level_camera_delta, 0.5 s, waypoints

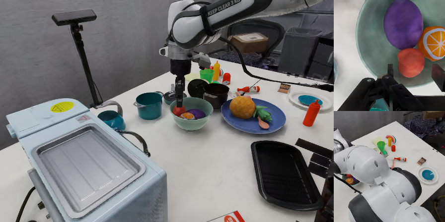R 41 404 697, -1 99 -13, -10 -13 -99, 60. Camera 512, -1 54 84, 100 3 0

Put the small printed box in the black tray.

R674479600521452490520
